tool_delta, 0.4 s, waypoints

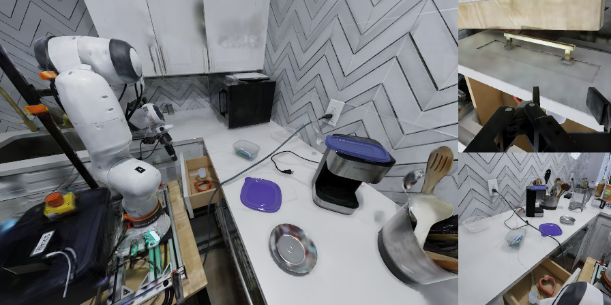R -342 543 712, 39 83 -40, -25 52 82, 54. Camera 515, -1 57 82, 100 2 0

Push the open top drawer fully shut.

R520538556500493498499
